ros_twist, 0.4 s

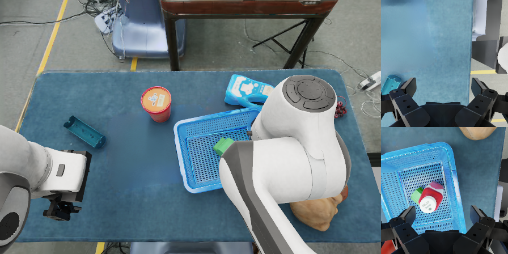R 432 -184 272, 1 -2 -100, -100 -4 -1, 85. L 325 255 309, -3 -2 -100, -100 -1 3, 85. Camera 258 -29 868, 39 3 -92, 3 -100 -2

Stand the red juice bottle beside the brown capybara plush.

right_twist: {linear: {x: 0.039, y: 0.027, z: -0.047}, angular: {x: 0.00, y: 0.01, z: 0.00}}
right_gripper: {position: 0.085}
left_twist: {linear: {x: 0.000, y: 0.000, z: 0.000}, angular: {x: 0.00, y: 0.00, z: 0.00}}
left_gripper: {position: 0.085}
